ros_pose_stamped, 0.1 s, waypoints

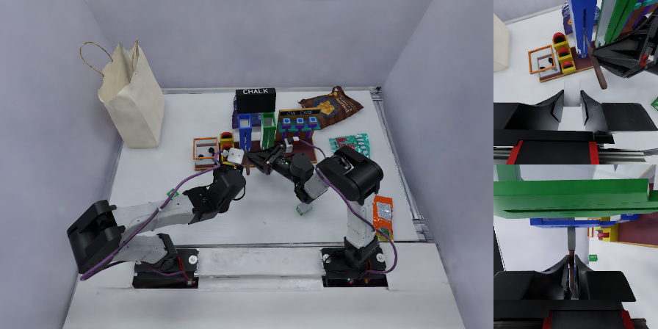R 330 27 138, 63 78 0, -1 0 -100, 12. L 254 99 139, 89 -13 -44, -19 -98 -10, 31. Camera -171 40 954, 49 0 -87, -1 -100 0
right_pose: {position: {x: 0.3296, y: 0.0274, z: 0.1382}, orientation: {x: -0.667, y: 0.240, z: -0.234, w: 0.666}}
right_gripper: {position: 0.0119}
left_pose: {position: {x: 0.2543, y: 0.0985, z: 0.1390}, orientation: {x: 0.842, y: -0.106, z: 0.528, w: 0.008}}
left_gripper: {position: 0.0314}

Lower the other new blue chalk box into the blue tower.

right_pose: {position: {x: 0.3295, y: 0.0279, z: 0.1388}, orientation: {x: -0.664, y: 0.239, z: -0.237, w: 0.668}}
right_gripper: {position: 0.0000}
left_pose: {position: {x: 0.2979, y: 0.0781, z: 0.2406}, orientation: {x: 0.817, y: -0.034, z: 0.576, w: -0.003}}
left_gripper: {position: 0.0185}
